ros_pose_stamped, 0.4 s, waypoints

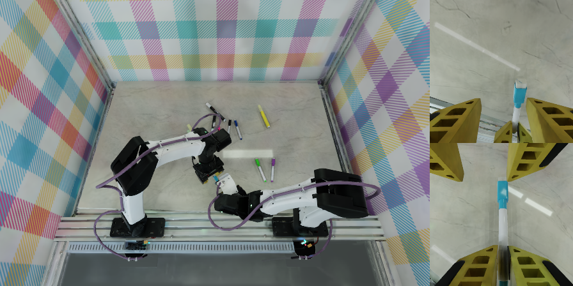R 127 -30 45, 59 33 -74, 53 -85 5, 8. L 186 28 62, -16 -9 -98, 54 -84 -1, 44. Camera -169 1 952, 50 1 -87, 0 -100 -1
right_pose: {position: {x: 0.1271, y: -0.0304, z: 0.0450}, orientation: {x: -0.894, y: -0.267, z: -0.352, w: 0.077}}
right_gripper: {position: 0.0084}
left_pose: {position: {x: 0.1857, y: 0.0280, z: 0.0621}, orientation: {x: 0.955, y: 0.282, z: -0.091, w: 0.022}}
left_gripper: {position: 0.0435}

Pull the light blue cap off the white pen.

right_pose: {position: {x: 0.1257, y: -0.0209, z: 0.0416}, orientation: {x: -0.885, y: -0.271, z: -0.363, w: 0.102}}
right_gripper: {position: 0.0000}
left_pose: {position: {x: 0.1890, y: 0.0247, z: 0.0418}, orientation: {x: 0.952, y: 0.290, z: -0.093, w: 0.023}}
left_gripper: {position: 0.0434}
